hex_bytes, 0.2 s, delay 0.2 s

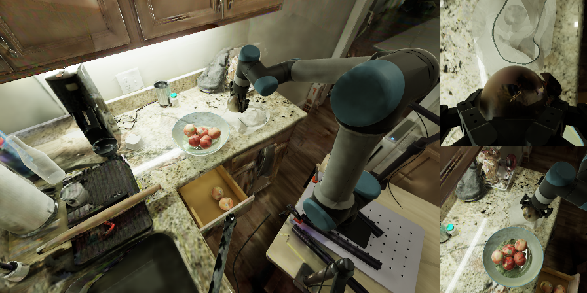R 78 640 801, -11 97 20, 46 22 -86, 77. Camera 832, 0 77 64, 100 0 0

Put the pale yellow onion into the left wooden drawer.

5DA99C7A27FA8007D4448
